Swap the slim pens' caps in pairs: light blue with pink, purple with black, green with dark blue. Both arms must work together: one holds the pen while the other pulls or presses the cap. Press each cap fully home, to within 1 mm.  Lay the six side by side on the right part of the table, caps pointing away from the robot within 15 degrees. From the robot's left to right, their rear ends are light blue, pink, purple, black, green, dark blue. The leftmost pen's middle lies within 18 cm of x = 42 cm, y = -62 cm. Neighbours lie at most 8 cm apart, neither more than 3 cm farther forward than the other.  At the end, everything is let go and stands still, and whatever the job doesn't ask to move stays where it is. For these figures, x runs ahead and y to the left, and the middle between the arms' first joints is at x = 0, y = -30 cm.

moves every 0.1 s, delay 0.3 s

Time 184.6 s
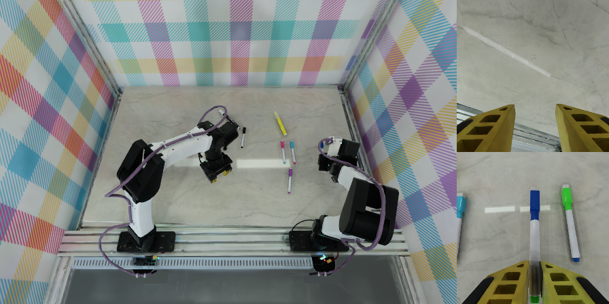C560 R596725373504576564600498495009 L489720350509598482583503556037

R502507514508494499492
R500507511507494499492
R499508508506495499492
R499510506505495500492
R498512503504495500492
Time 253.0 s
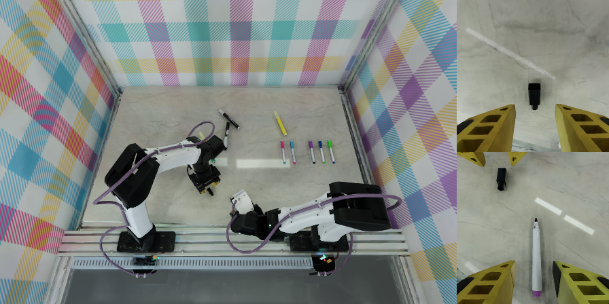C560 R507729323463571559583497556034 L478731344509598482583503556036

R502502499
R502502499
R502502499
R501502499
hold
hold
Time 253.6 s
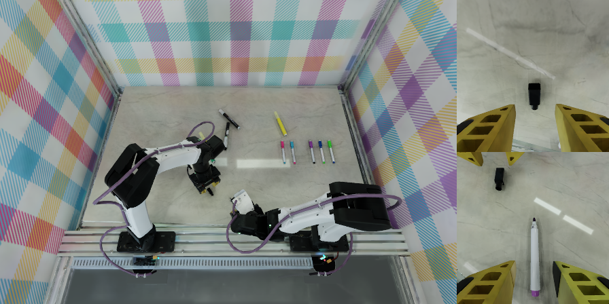C560 R507729323463572559583496556034 L478731344509598482583503556036

R501505500 L500505499
R500508500 L500508499
R500510500 L500511499
R499510500 L500514499
R498508500 L500516499
R499509500 L500518498
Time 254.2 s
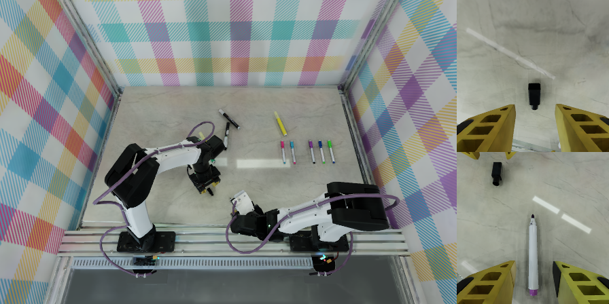C560 R508731323465573559583494556034 L478731344509598482583503556036

R500509500 L500517498
R500506500 L500514498
R499503500 L500511499
L500509498
R500502500 L499509498
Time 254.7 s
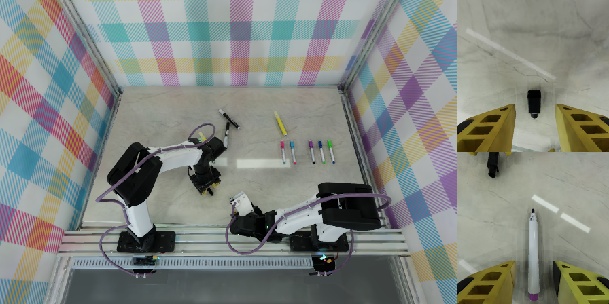C560 R508734323466573559583494556034 L479734344509598482583503556036

R500502500 L499509497
R501503500 L499509497
R501502500 L499507498
L501504500
hold
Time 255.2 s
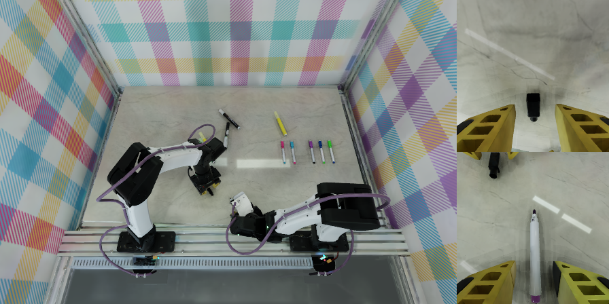C560 R507734323464572559583495556034 L478735344509598482583502556036

hold
hold
hold
hold
hold
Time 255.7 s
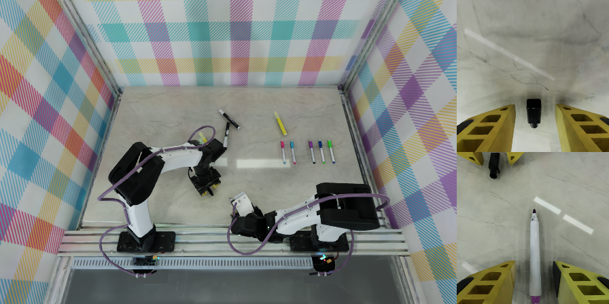C560 R507734323463572559583496556034 L479737344510598482583502556036

R500501499499500499466 L499500499499500500463
R500501499499500499466 L499500499499500500463
R500501499499500499487 L499500499499500500485
R500501499499500499492 L499500499499500500489
R500501499499500499492 L499499499500500500489
R500501499499500499492 L499499499500500500489
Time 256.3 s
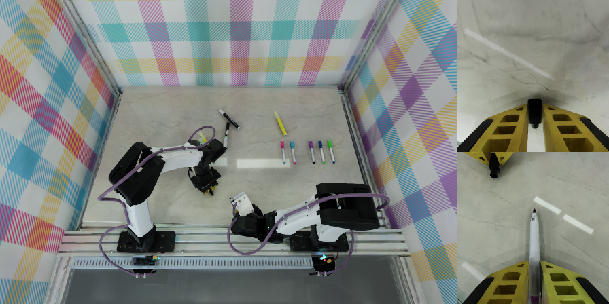C560 R507734323463572559583496556009 L479737344509598482583502556011

R500496499 L500491500
R500492499 L502483500
R500487500 L512480505500496500490
R500483500 L522478510500494500490
R498483500 L524480512501494499490
R496482500 L521487508500494500490
R496483500 L515492504498494501490
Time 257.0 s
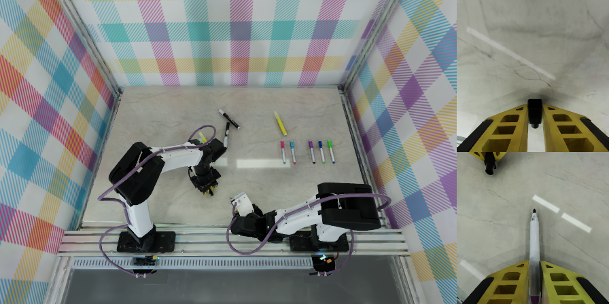C560 R508734323465573559583495556009 L480735344509598482582503557011

R496483501 L516492504498494501490
R495483501501500503492 L516491505499495500490
R495486501501500503492 L512491503500496500490
R493488503501499503492 L508492500
R491488506501499504492 L507493498
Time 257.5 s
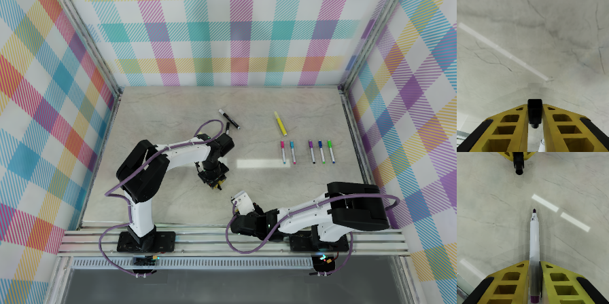C560 R508731322466573559583494556009 L487732348510598483578502562011

R489488508502499504492 L507493498499500500490
R487488511502499504492 L507493499
R485488511502499505492 L507493499500501500490
R485489509502498505492 L506494499
R486490506502498505492 L505494500
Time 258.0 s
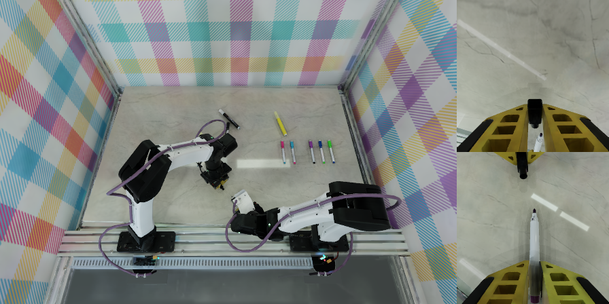C560 R509730323467574559583493555009 L489732348510598483577503564012

R487491504502498504492 L504494501
R488491503502498504492 L504494502
R489491503502499504492 L504494502
R489491503502499504492 L503495502
R490492503502499504492 L502497500
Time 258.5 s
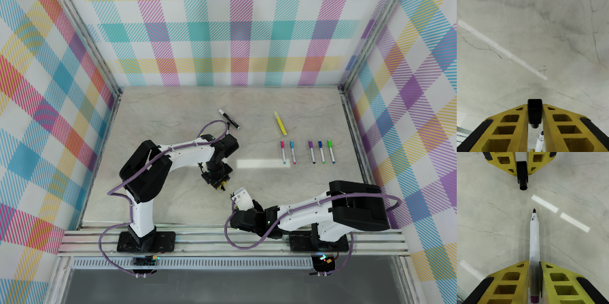C560 R508730325466573559583494555009 L490731347510598483577503563012

R493494503501499503492
R497497502
R499498501
hold
hold
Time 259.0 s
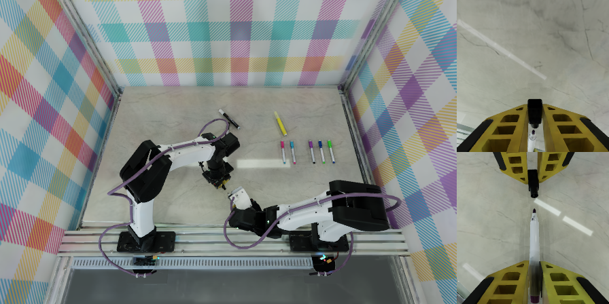C560 R505728326463571560582496556009 L491730347510598483577503563012

L502500498500501500490
L503500496
L504500494500502500490
L504500494500503500490
L504500493
L503500495500502500490
L504500494500503500490
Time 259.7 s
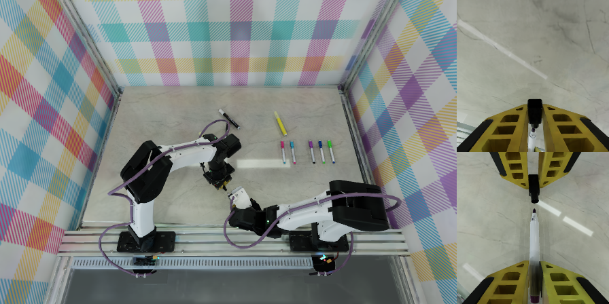C560 R505728326463571559582496557009 L492730346510598483578503562012

L504500494
L503500494500503500490
L502500497
hold
hold
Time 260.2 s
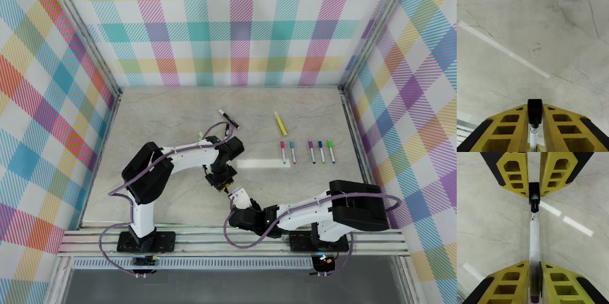C560 R505728326463571559582496557009 L493730343509598483580503559012

hold
L501500498500502499490
L503500497500504499490
R500499502501500500492 L505500493499503498490
R499498503503500501492 L508500490497503497490
R498497504503501502492 L509500488496502496490
R497496505504501502492 L511500486495502495490
R497496506505501503492 L512500484495502495490
R496495507505501503492 L513500482494502494490
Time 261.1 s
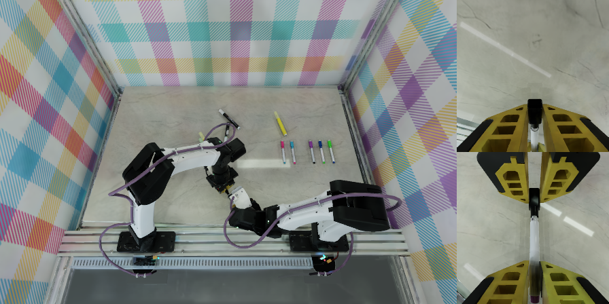C560 R505728326462571559582496557009 L494730342508598482581504558012

R496494508506501503492 L515500480493502494490
R495494508506501504492 L515500479492501494490
R495493508506501504492 L515500480492501493490
R495493509506501505492 L515500480492501493490
R495493508506502505492 L515499480492502493490
R495493508506502505492 L515499481492502493490
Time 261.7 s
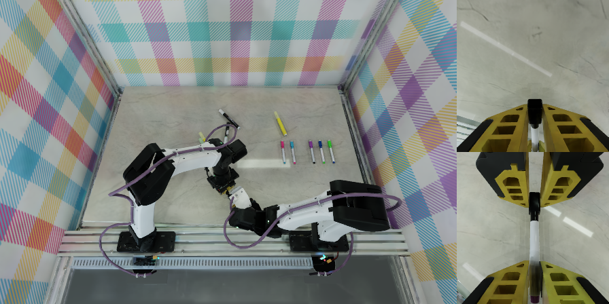C560 R505728326462571559582495558009 L495730341508598482582504557012

R495493509506503506492 L515499481492502493490
R495493509506503506492 L515499481492502493490
R495493509506503506492 L515499481492502493490
R494492509505503506492 L515499481492502493490
R494492509505503506492 L515499481492502493490
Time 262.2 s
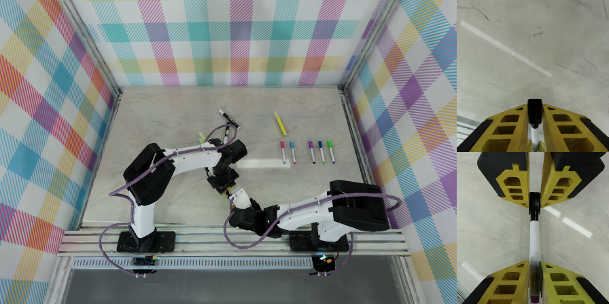C560 R505728326462571559581494558009 L495730341508598482581504558012

R497496504502503503492 L506499493497502496490
R500500500499503501492 L498499506501502499490
L499499505501502499527
L499499504501502498527
L500499503501502498521
L499500503
R503502500 L500500502
R503502500 L500500502
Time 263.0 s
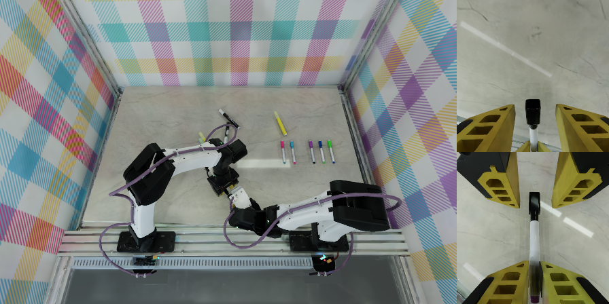C560 R504727326462571559582496558009 L495730341508598482582504557037

R503502500 L497493506
R503502500 L495486510
R506502496 L491479516
R508501492 L488474520
R510501488 L486472520
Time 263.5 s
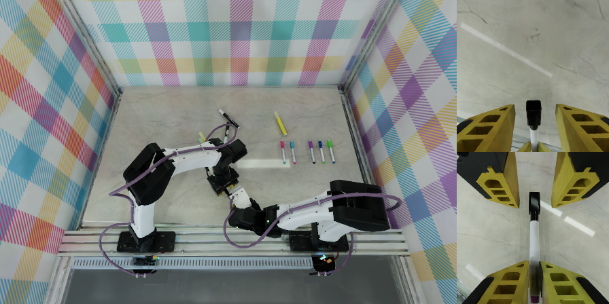C560 R504727326462571559583497556009 L495730342508598482583504556037

R512501486 L484472519
R519494497501502499492 L478476510
R527491507501504498492 L473481502
R535486517501506498492 L465483495
R541485523501508496492 L459482492
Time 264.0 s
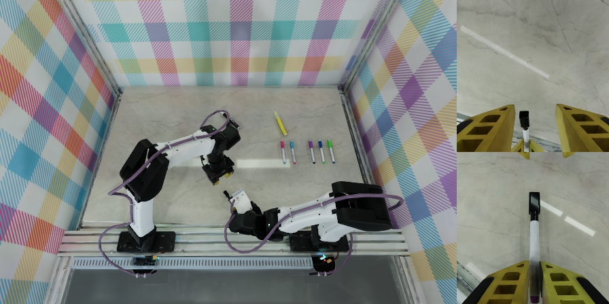C560 R505726322461571559582498557009 L491723351510598483582502557037

R544486524500507494492 L456483491
R534496515500503492492 L468487492
R534503514499502491492 L468488492
R536508515498502492492 L465489492
R540506520498504493492 L457488492
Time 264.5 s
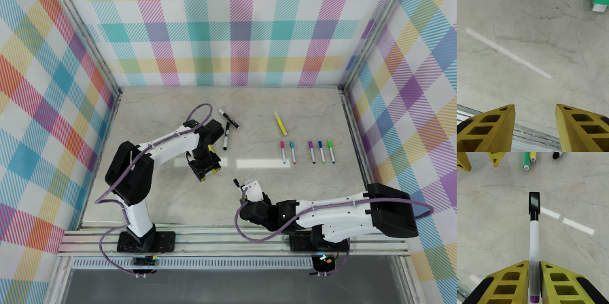C560 R514716330464568564588502547009 L478719352510598482582502558037

R541508521497503494492 L454486492
R538512520497502494492 L456486491
R538516519496501495492 L457488489500503501500
R525515509496498495492 L469491490499503501500
R521512510497497497492 L475493490499504502500
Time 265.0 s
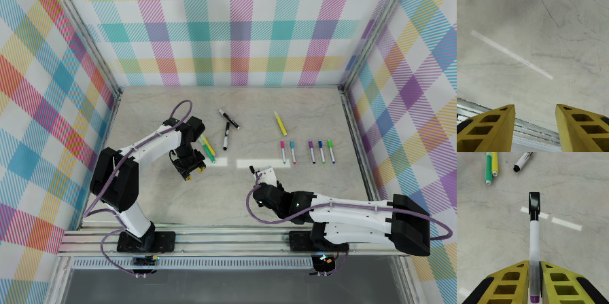C560 R528713341475568569594499535009 L464716352511598483581501558037

R521511513497498498492 L478494490500504502500
R529511520498501499492 L476493490500503502500
R517508514 L479493491
R513505515500497502492 L486494492
R514503519501497503492 L492497491
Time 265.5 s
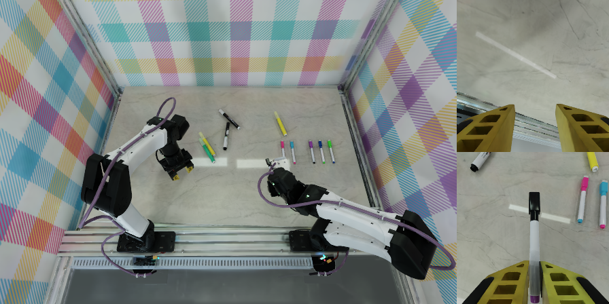C560 R542715349486571569597495524009 L455714351512598482582501557037

R522503525502500503492 L493497492
R512504519502498502492 L493497492
R510505519501496502492 L493497492
R513504522502497502492 L495497494
R522503529502501502492 L496498496
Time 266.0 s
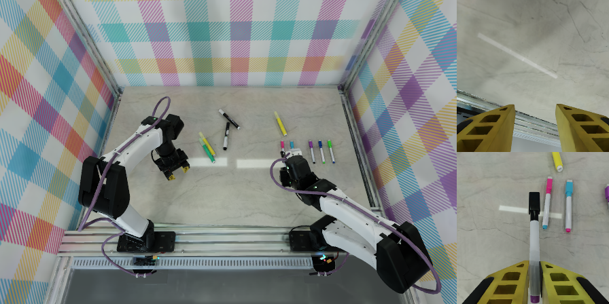C560 R555716357495572569599495513009 L452713350512598482583501556037

R511498524504498503492 L498500498
R509494528505497503492
R512489534508498504492
R520489540508501503492
R511489532508498503492
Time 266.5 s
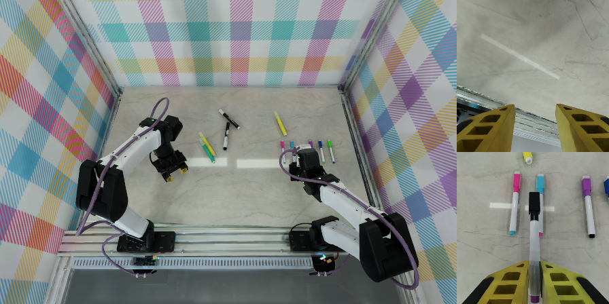C560 R566721363501576565600494505009 L450712348510598482583502556037

R508497530508496503492
R508504530508496503492
R507505526507496502492
R503506523508495502492
R498504522509493502492
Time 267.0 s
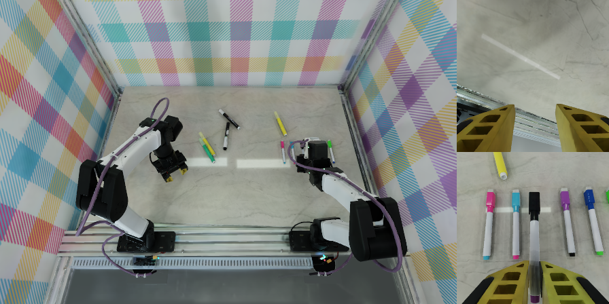C560 R575723371506576565600495497009 L450712348510598481583502556037

R499509520508493502492
R498509515507493502492
R496508511507494502492
R495507508507494501492
R495509505505494501492
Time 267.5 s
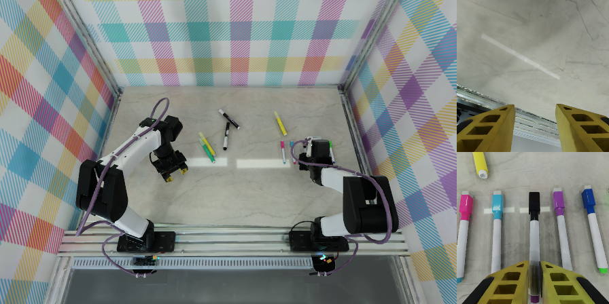C560 R579729376507575565600495495009 L450712348510598481583502556037

R495509504504494501492
R495508504504494502492
R495508502504495502492
R495509501504495502492
R494507500504495502492
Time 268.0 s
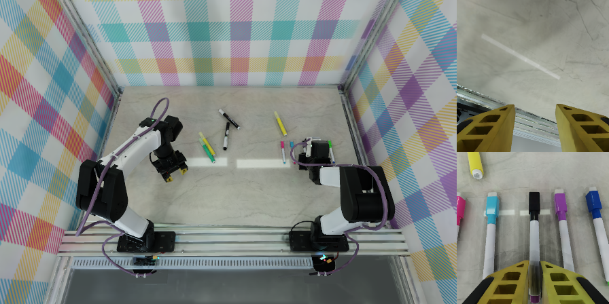C560 R580732379506574567600495496009 L450712348510598481583502556037

R494504501504495502492
R494502501503495502492
R494502500503495502492
R494503499502495502492
R494503499502495502492
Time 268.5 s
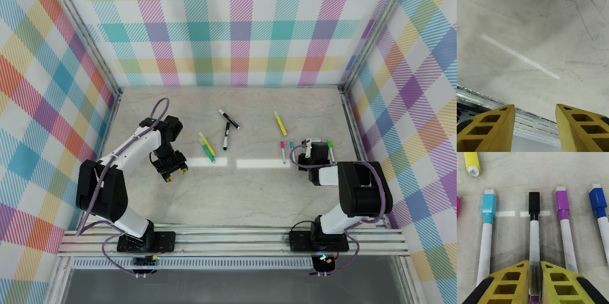C560 R580734379506573568600495496009 L450712348510598481583502556037

R495502499502495501492
R497501500502496501492
R498500500
hold
hold
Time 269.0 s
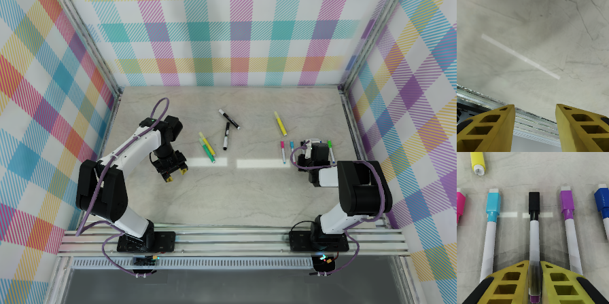C560 R579735379503572569600497499009 L450712348510598481583502556037

hold
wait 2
R501500500500501499514
R501500500500501499511
R501500500500501499509
hold
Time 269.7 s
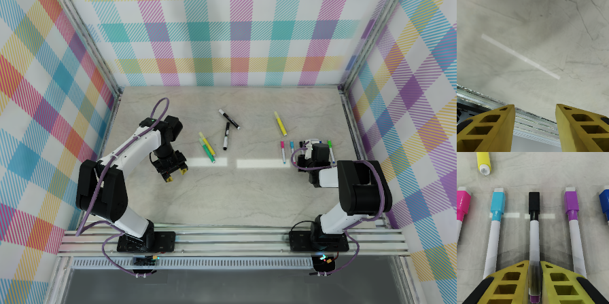C560 R578735379501571570600498501009 L450712348510598481583502556037

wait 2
R500496500
R500492500
R501482499
R501472498
R501460493
R501455489
R501465488497501500500
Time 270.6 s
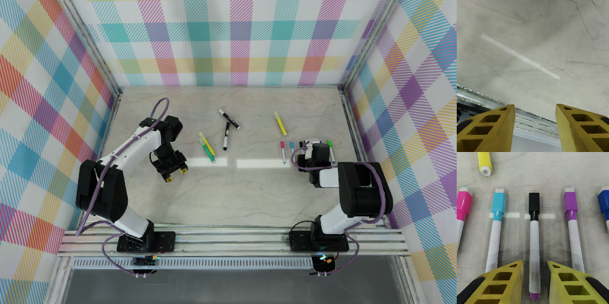C560 R578733378501571570600497501020 L450712348510598481583502556037

R501473484494501500500
R501480482492500500500
R501479482493500500500
R501477486496500500500
R501480488496500500500
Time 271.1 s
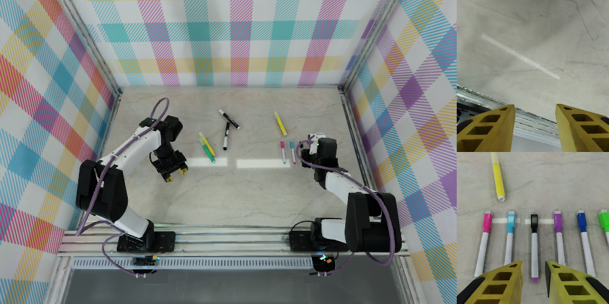C560 R578718376501569572600497501020 L450712348510598481583502556037

R501486490496500500500
R501486492
R501484493
R501481495
R501480496
